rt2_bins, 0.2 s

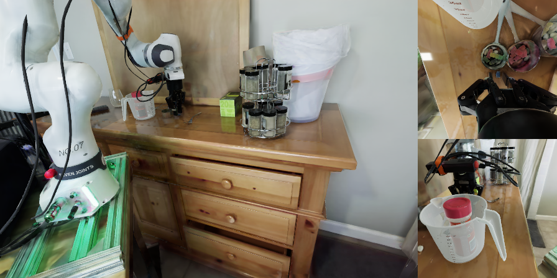R 352 379 21, -5 2 -100, 69 72 -2, 34. Camera 217 -590 350, 25 85 -46, 94 -32 -10

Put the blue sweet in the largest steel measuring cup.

0 128 128 128 127 128 128 158
